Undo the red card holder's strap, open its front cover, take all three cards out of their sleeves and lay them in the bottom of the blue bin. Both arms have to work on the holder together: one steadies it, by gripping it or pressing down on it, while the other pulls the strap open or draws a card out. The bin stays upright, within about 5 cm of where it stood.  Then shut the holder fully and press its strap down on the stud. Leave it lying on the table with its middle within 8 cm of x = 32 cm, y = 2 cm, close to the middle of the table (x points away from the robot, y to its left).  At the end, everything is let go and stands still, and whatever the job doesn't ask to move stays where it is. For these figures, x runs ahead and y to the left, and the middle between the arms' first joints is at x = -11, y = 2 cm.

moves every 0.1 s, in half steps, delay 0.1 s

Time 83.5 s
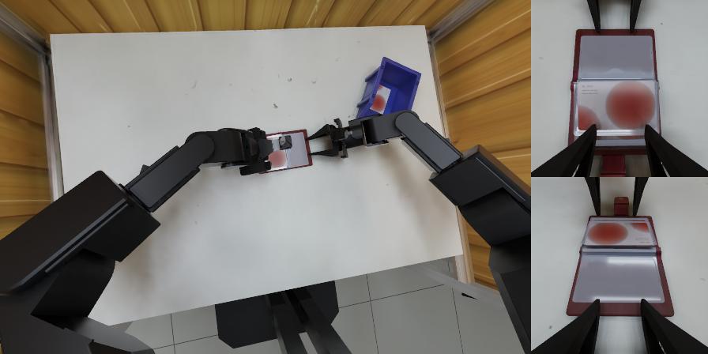C581 R548651278418555485481499598040e638591243 L520647271556582509517500401048e436579224

R506516497
R506516497
R506516497
R506516497499502496472 L492504501502498484500
R506516497499502496472 L483506504504498468500
R508516499499502496484 L469528506503496478500
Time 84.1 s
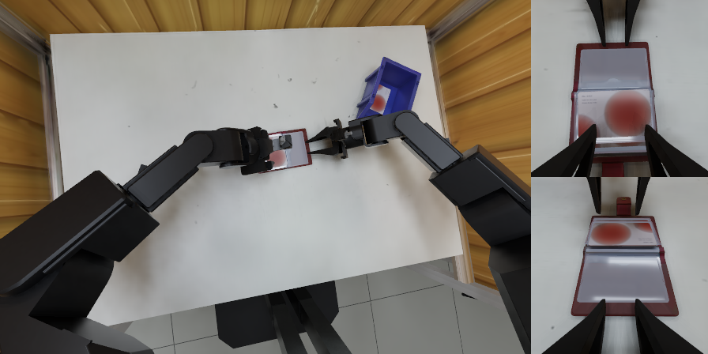C581 R548651278418555485481499598011e638591243 L521643272567573511515501401048e435579223

R510516499 L470552498500494488500
R508496501 L493546491497496492500
R504476503 L497538490
R490462501501502494500 L501524492
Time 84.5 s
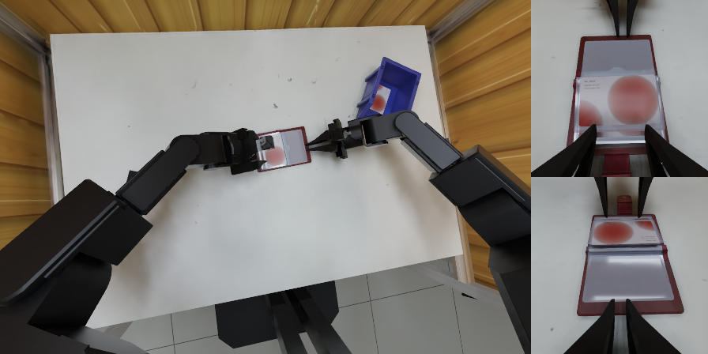C581 R548651278420558485482501598011e638591243 L516650273571570514518501402048e433581220

R472446500505500495500 L505518493
R449450491505498491500 L505516491
R440456494506498487500 L505516491
R438460493507496491500 L505516491
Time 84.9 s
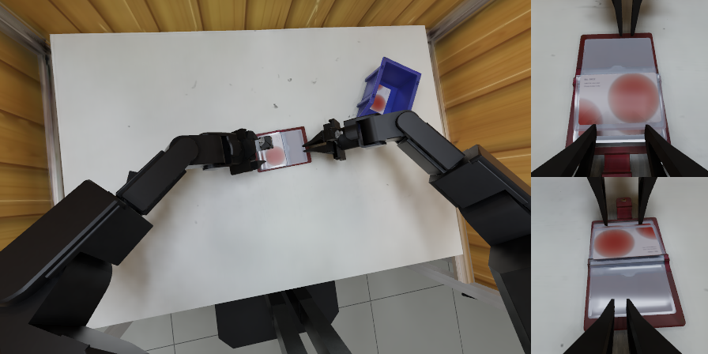C581 R542647276427567487485502599011e636591244 L516650273571569514518501402048e433581220

R439468487505494497500 L505516491
R455478492502496498500 L505516491
R464482497503498496500 L505512493
R468478500 L505512493
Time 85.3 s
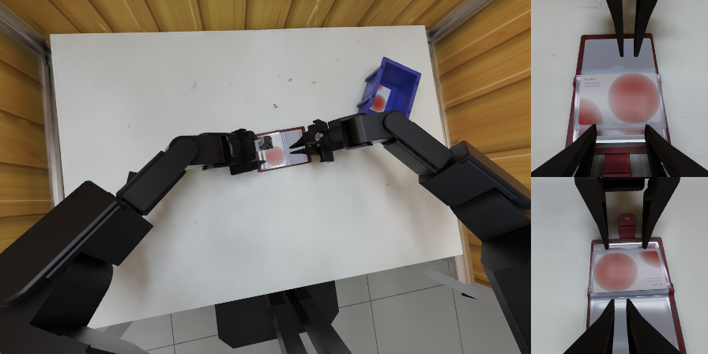C581 R533645274430571487484502599011e631592246 L516650273571569514518501402048e433582220

R474476500 L505512493
R484486502 L505512493
R494496503502498500500 L505512493
R495502505 L505512493
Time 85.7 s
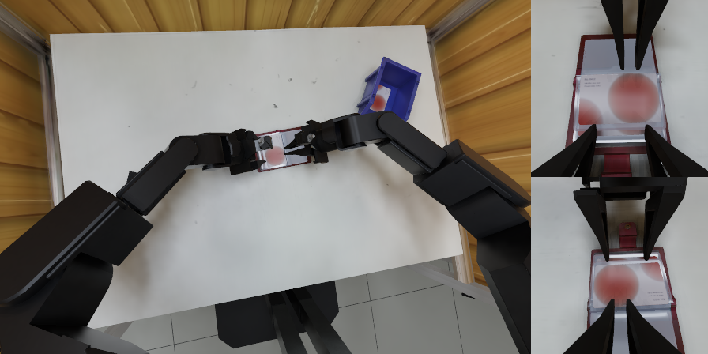C581 R530645273430570486482502598011e629592247 L516650273571569514518501402048e433582220

R493504505 L505512493
R495508507 L505512493
R499504506 L505512493
R501498504 L505512493
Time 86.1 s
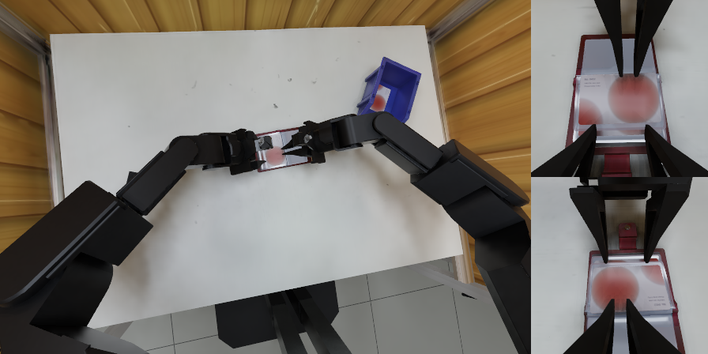C581 R529646273430570487482501598011e628593247 L516650273571569514518501402048e433582220

R501494504 L505512493
R501494504e501504496 L505512493
R501494504 L505512493
R497492506 L505512493
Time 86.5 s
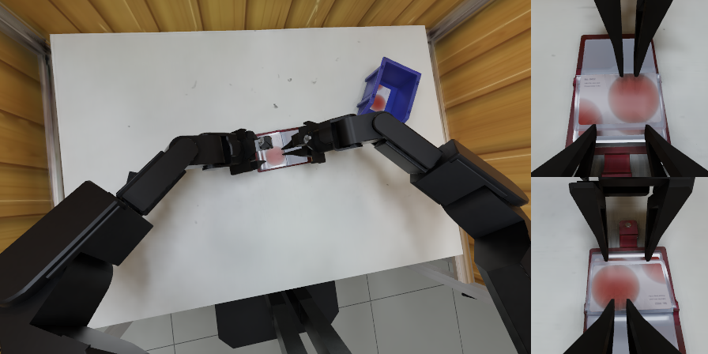C581 R529646274431571487482501598011e628593247 L516650273571569514518501402048e433582220

L505512493
L507512493
L505512493
R493504505502498500500 L505512493
R489510509502496500500 L505512493
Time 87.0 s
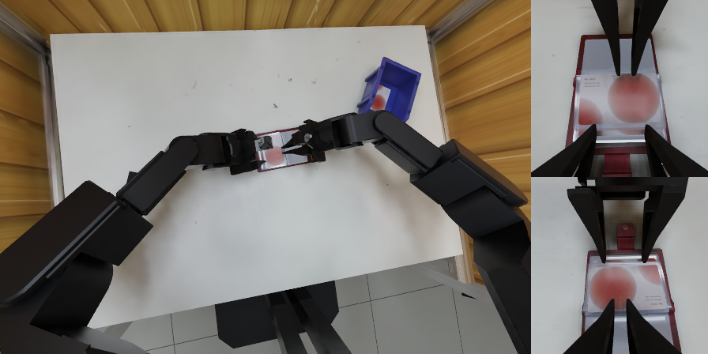C581 R529646274430570487481500598011e627593247 L516650273571569514518501402048e433582220

R489514509500496500500 L505512493
R495516507 L505512493
R503516505 L505512493
R506518501 L505512493
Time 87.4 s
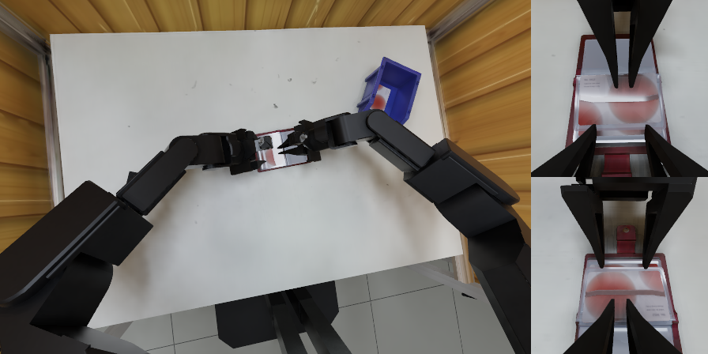C581 R527648274429569485479500598011e625594248 L516650273571569514518501402048e433582220

R512520504 L505512493
R519520509 L505512493
R525520512501500494500 L505512493
R532522515501502492500 L505512493
